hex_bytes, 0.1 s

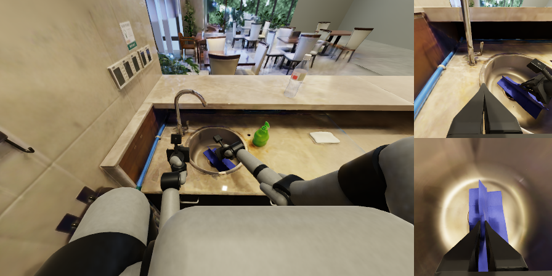R 70 677 520, -34 80 49, 83 1 56, 8. L -129 511 438, 4 34 94, 100 0 -4, 0. Base. Camera 629, 0 72 70, 100 0 0

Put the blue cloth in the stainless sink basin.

7EB81481A7F080680DFFF800800800800800800FFF800800800
